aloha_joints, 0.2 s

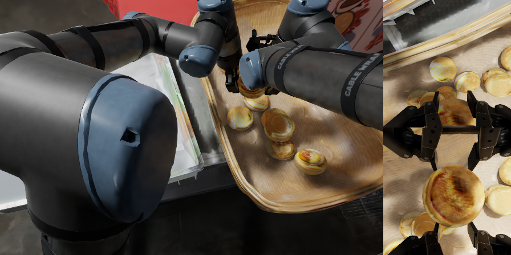R joints -72 -110 -111 -47 91 -66, 559 -251 206, 2 3 -100, 99 -11 2, 48. L joints -112 -126 -88 -51 74 -106, 570 -152 205, -2 -28 -96, 99 -12 1, 49. Camera 72 -11 894, 45 0 -89, -2 -100 -1
[-1.953, -2.201, -1.537, -0.887, 1.299, -1.851, 0.56, -1.257, -1.917, -1.944, -0.824, 1.594, -1.148, 0.55]

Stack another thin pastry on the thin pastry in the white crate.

[-1.930, -2.147, -1.581, -0.900, 1.302, -1.827, 0.55, -1.221, -1.882, -1.945, -0.851, 1.601, -1.111, 0.55]
